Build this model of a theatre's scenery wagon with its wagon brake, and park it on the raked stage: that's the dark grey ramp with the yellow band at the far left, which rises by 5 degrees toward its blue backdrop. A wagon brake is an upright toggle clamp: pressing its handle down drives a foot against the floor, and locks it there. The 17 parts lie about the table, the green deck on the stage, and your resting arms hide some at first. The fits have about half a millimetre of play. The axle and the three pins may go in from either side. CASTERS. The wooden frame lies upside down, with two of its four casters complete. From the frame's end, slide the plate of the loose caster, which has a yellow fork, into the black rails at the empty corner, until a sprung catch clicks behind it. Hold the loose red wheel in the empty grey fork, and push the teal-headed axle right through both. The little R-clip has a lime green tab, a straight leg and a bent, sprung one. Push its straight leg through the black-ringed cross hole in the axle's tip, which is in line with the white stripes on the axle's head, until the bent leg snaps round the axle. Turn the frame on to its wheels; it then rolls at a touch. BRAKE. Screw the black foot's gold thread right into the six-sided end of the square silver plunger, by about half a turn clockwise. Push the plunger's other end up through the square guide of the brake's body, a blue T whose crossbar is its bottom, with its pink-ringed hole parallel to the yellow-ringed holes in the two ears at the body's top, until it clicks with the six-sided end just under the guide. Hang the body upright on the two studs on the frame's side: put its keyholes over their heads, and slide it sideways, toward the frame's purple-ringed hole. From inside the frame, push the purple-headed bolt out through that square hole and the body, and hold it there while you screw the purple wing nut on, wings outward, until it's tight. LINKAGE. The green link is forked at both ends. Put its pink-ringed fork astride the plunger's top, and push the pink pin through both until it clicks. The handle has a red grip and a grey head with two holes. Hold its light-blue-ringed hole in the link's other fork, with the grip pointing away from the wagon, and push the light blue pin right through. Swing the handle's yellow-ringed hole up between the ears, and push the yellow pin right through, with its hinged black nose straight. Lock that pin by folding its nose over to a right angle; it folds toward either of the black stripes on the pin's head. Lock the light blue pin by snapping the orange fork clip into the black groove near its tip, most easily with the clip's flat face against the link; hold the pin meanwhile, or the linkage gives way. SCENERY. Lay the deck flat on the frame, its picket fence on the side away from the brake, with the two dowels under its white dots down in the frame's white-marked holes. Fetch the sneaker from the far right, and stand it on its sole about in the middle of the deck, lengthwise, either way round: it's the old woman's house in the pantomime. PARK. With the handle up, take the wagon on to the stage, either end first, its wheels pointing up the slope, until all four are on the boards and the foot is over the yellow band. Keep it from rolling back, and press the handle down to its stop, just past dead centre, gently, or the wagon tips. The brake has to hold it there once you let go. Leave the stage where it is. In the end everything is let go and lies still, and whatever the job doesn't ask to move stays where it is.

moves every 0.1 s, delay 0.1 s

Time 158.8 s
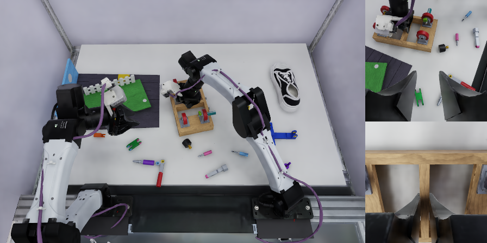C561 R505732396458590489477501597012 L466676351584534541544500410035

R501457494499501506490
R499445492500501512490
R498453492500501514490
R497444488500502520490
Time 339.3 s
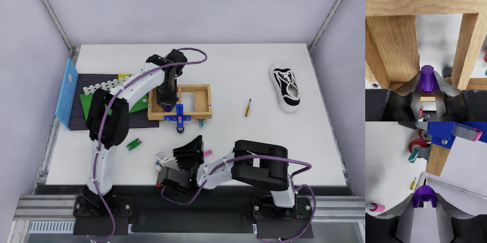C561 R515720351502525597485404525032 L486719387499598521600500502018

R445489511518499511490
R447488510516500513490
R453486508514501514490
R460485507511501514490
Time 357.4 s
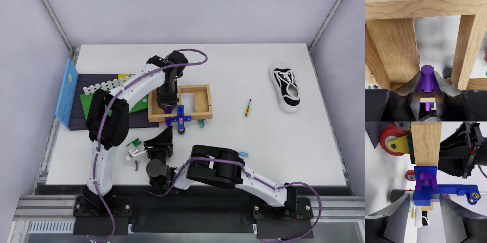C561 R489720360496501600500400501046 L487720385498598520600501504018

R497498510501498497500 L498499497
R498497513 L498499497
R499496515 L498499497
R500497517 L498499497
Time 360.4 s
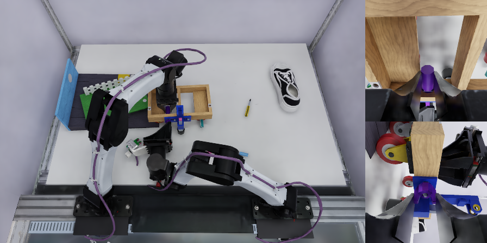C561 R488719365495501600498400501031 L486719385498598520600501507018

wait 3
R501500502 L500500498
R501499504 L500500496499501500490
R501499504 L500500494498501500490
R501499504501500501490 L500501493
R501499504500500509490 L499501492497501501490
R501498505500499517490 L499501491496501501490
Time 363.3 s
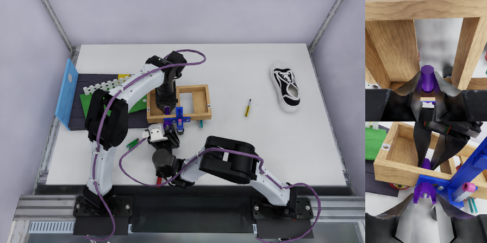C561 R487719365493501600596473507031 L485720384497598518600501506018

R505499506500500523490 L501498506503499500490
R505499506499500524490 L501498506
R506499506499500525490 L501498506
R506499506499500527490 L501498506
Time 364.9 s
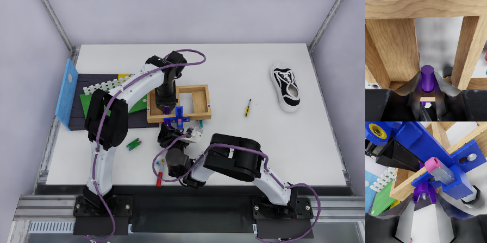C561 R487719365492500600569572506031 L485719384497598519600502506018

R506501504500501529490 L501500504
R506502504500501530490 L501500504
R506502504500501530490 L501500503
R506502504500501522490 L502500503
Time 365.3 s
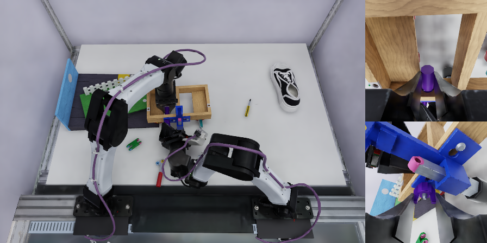C561 R487719365492500600545589504031 L485719384497598519600502506018

R506501504501501514490 L502500503
R506501503501501507490 L502500503
R505502504501501504490 L502500503
R505502503 L502500502
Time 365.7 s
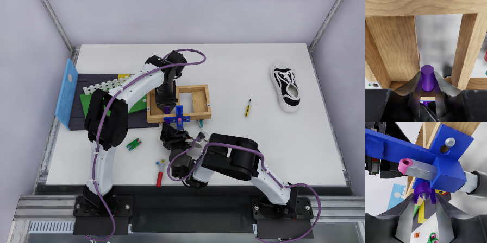C561 R487719366492500600535594503031 L485719384497598519600502506018

R505502503 L501500502
R505501503 L501500502
R505501503
R504501502
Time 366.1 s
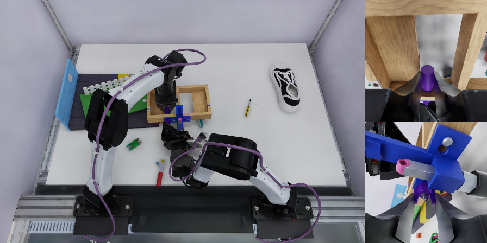C561 R487719366491499600532595504031 L485719385497598520600501507018

R503501502
R503501502
R502501502
R502501501
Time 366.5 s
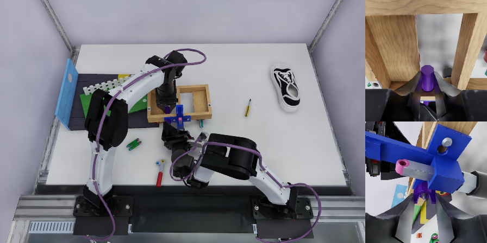C561 R488719366491499600532595504031 L486719385498598520600501507018

hold
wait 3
R500501500500501504490
R500501499500501509490
R500501499499501513490
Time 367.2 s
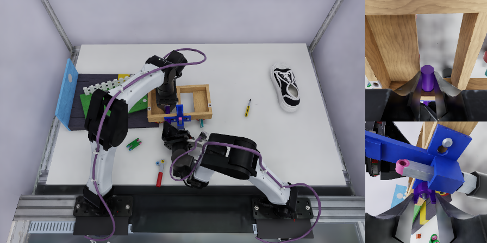C561 R488719366492498600532595504031 L486719385498598520600501507018

R500501499499501516490
R500501499499501517490
R500501499499500517490
R500501500499500518490
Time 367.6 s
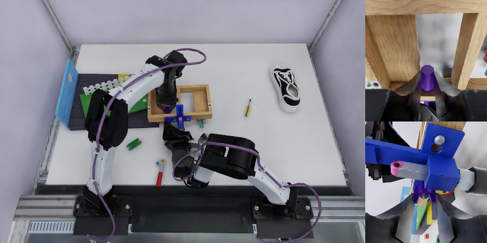C561 R488719366492498600519598503031 L486719385498598520600501507018

R500501500499500518490
R500501500499500518490
R500501500499500518490
R500501500499500514490
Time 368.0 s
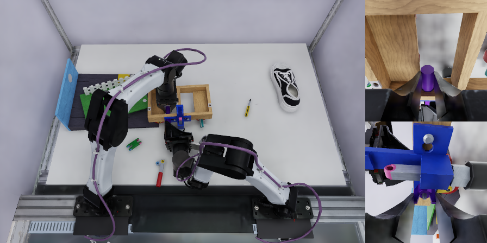C561 R488719366492498600506600502031 L486719385498598520600501507018

R500501500499500510490
R499501500499500506490
R499501500500500504490
R499501500500500503490
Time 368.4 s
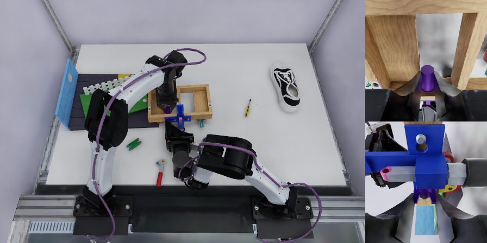C561 R488719366492498600498600502031 L486719385498598520600500507018

hold
hold
hold
hold
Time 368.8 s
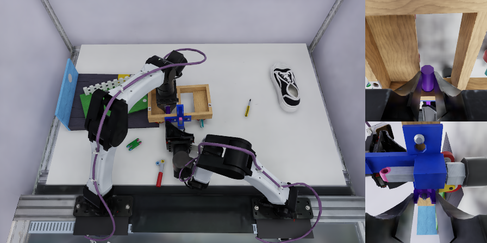C561 R488719366492498600496600502031 L486719385498598520600500507018

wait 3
R499500500
R499499499 L500501500
R499498499
R499497499500499498490 L501501499
R498497499500499498516 L501501499499500500490
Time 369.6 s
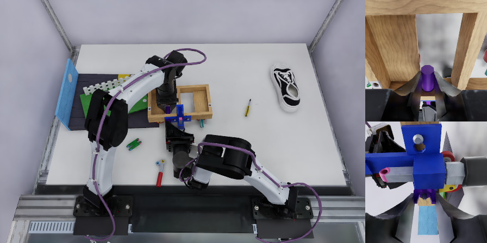C561 R488719366492498600495600502031 L486719385498598520600501507018

R499497498500499497516
R499498499500499497514
R498496498 L501501501
R497495497 L501500502
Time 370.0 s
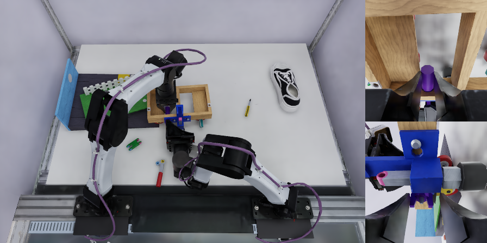C561 R489720367493499600498600501046 L486719384497598519600501507018

R497495497 L501500502
R498496497 L501500502
R498496497 L501500501
R499496492 L502500501
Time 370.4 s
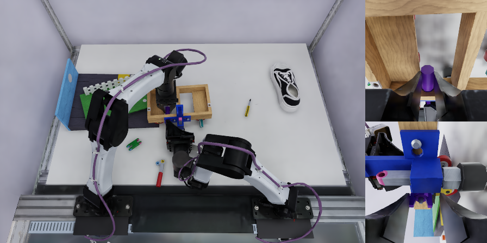C561 R489721367493499600499600501046 L486719384497598519600501507018

R499496489 L502500501
R500496486 L502500501
R500495485500499502500
R499495484500499497500 L502499501
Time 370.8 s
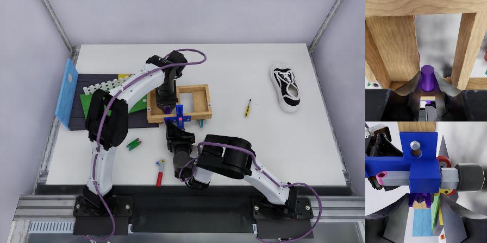C561 R489721366493499600500600501046 L486719384497598519600501507018

R499494484501499491500 L502499501
R499494486501499487500
R500495487501499484500
R499495489502499465500
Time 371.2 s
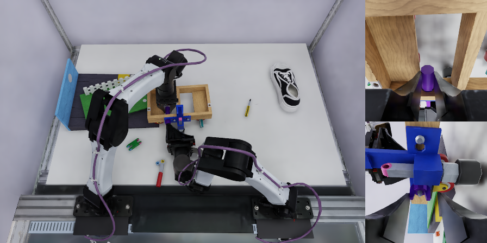C561 R490721363493499600509600502046 L486719384497598519600501507018

R499496490503499447500
R498496492503500430500
R499497493503500422500
R498498494504500417500
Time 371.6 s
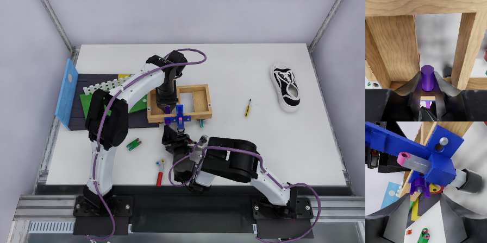C561 R490721362493499600550586505046 L486719385497598519600501507018

R497496495504499416500
R496494496504499416500
R497493495504500416500
R497491495505500416500
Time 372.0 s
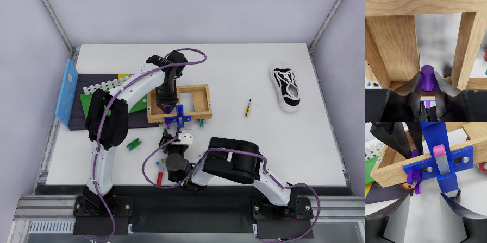C561 R491722362492501600597524508046 L486719385497598519600501507018

R498493495505500415500
R499498495504500414500
R500503495504500413500
R499501495504500413500
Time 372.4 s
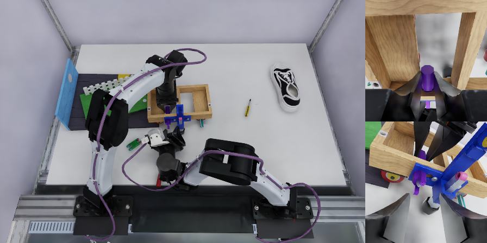C561 R491720362492501600586449507046 L486719385497598519600501507018

R498498495504500415500
R496496495503500439500
R495494495502499463500
R494494495502499484500
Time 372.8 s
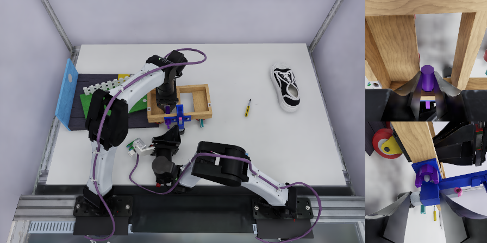C561 R492720362493502600527404504046 L486719385497598519600501507018

R493495495501499494500
R492496495
R492497495501499503500
R493498496501499504500
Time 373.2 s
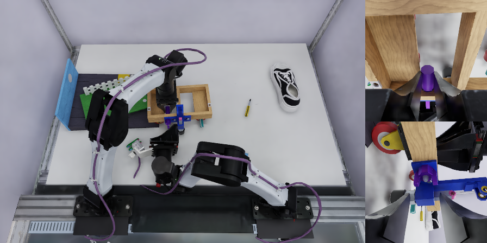C561 R492719362493502600515401503046 L486719385497598519600501507018

R496500497501499503500
R499502499
hold
hold
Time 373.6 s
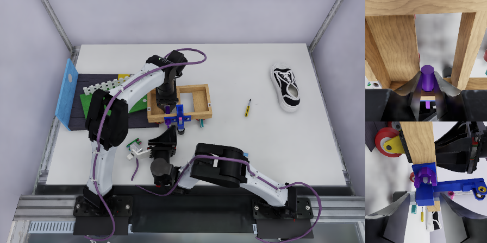C561 R491719361492501600516401502046 L486719385497598519600501507018

hold
hold
hold
hold
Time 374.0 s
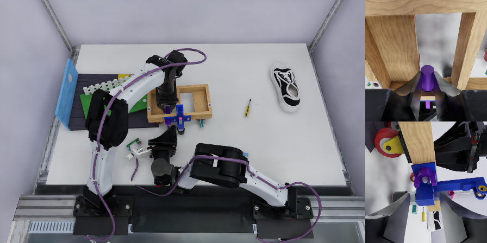C561 R491719361492501600517402502046 L486719385497598519600501507018

hold
R496499499500500493500 L500501501
R491499499500499487500 L500502501
R490499502500499485500
R492502505500499485500
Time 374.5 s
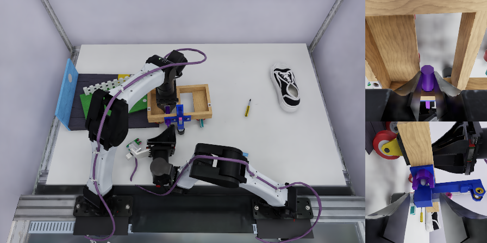C561 R489718361493500600515401501046 L486719385497598519600501507018

R495504508499499488500
R497504510499499491500
R498504511499499493500
R499503513499499495500
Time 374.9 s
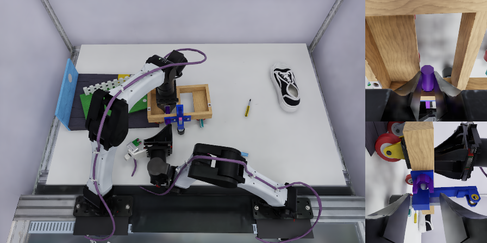C561 R487718361493500600507400501046 L486719385497598519600501507018

R500504515499499495500
R500504516499499495500
R499504513500499496500
R499504510500498496500
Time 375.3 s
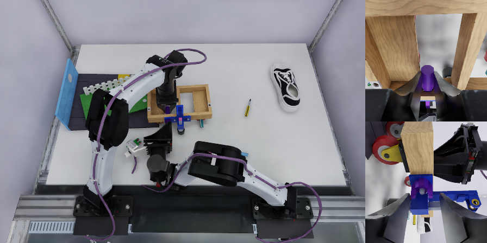C561 R488718364493501600506400501046 L486719385497598519600501507018

R499504507499498496500
R500502506499498497500
R500501506
R501501506
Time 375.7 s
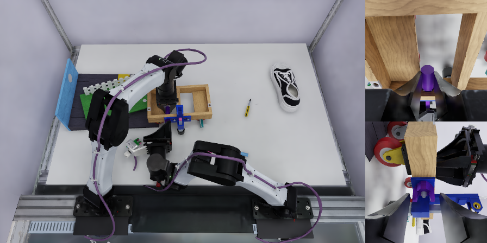C561 R487718365492501600504400501046 L486719385497598519600501506018

R501501505
R501501503
hold
hold
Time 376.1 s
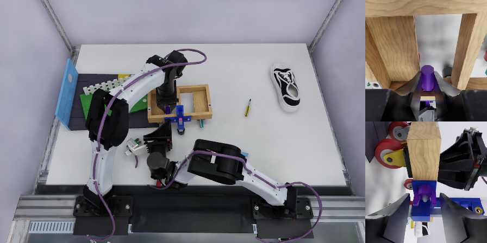C561 R487719366492502600502400502046 L486719384498598519600501506018

hold
R501499499
R501499499
R501498499
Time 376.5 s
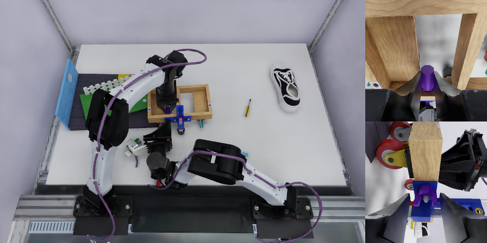C561 R487719366491502600502400502046 L486719384498598519600501506018

R501498499
R501498499
R501498499
R501498499
R500498499
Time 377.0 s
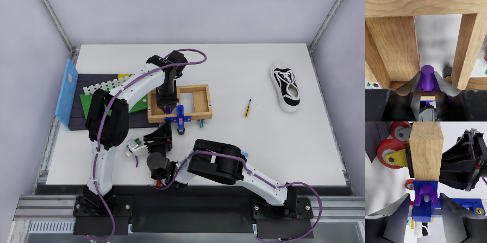C561 R487720366491502600501400502046 L486719384498598519600501506018

R500497500
R499497500
R499497500
R499497500
R499497500
hold
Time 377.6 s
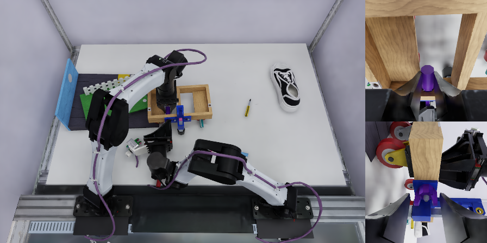C561 R487719366491502600502400502046 L486719384498598519600501506018

hold
hold
hold
R500500500501500500473
R500500500501500500473
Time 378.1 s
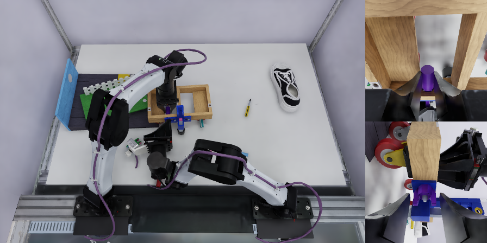C561 R487719366491502600502400502043 L486719384498598519600501506018

R500500500500500500481
R500501500500500500489
R500501500500500500489
R500501500500500500489
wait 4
R501501499501500505490
R501500499501500510490
R501500499501500515490
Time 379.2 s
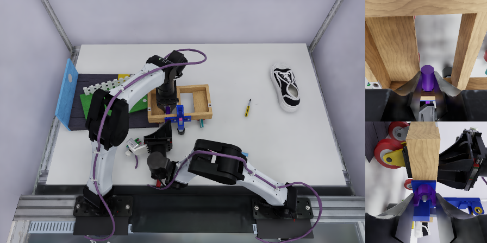C561 R487719366491502600503400502032 L486719384498598519600501506018

R501500500500500518490
R501500500500500520490
R501500500500500521490
R501500499499499521490
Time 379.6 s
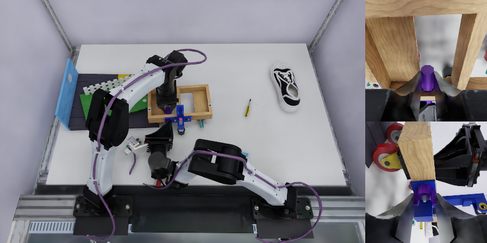C561 R487719366491500600517401502032 L486719384498598518600501506018

R501500499499499521490
R502500499498499521490
R502500500498500521490
R502500500498500521490
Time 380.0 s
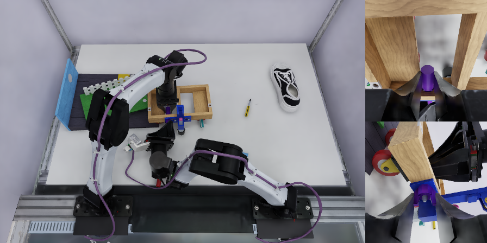C561 R488719366490499600535407503032 L486719384498598518600501506017

R501500499498500521490
R501500499498500522490
R500500500500500500490
R500500500500500500490
